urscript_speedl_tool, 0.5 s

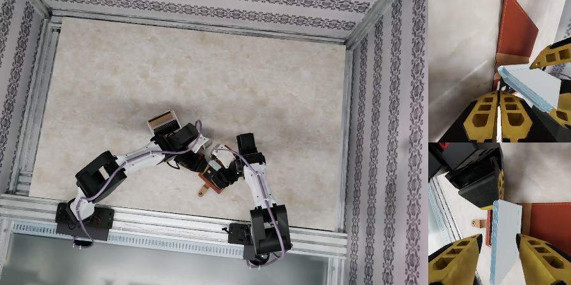R 19 1404 144, -54 84 -6, 57 42 70, 52. L -39 1435 164, 62 71 -34, 61 -70 -35, 0. Camera 1451, 0 98 18, 100 0 0

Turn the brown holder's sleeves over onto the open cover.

speedl(in_tool([0.001, -0.003, 0.001, 0.00, 0.00, 0.00]), a=5) # right
rq_move(111) # right
speedl(in_tool([0.001, 0.001, 0.001, 0.00, 0.00, 0.00]), a=5) # left
rq_move(255) # left
